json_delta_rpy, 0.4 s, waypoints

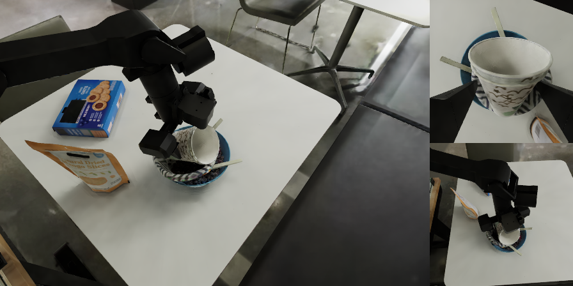R 440 -153 132, 7 -21 -97, -95 -30 -1, 85. Camera 236 -405 572, 44 37 -82, 64 -77 0

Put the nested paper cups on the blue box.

{"arm": {"position": {"x": 1.0, "y": -4.4, "z": -16.0}, "rotation": {"roll": 0.2, "pitch": 0.0, "yaw": -0.1}, "grip": 0.91}}
